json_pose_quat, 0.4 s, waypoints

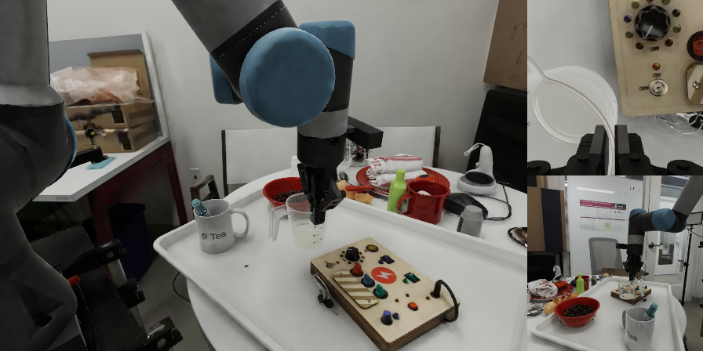R 440 -72 137, 3 8 -100, -39 -92 -9, 4. Camera 90 -358 406, 58 71 -39, 75 -66 -8
{"arm": {"position": [0.440, -0.072, 0.137], "rotation": [0.044, -0.979, 0.199, -0.006], "gripper": 0.004}}

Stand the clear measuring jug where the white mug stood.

{"arm": {"position": [0.347, -0.081, 0.137], "rotation": [0.042, -0.948, 0.316, -0.012], "gripper": 0.000}}
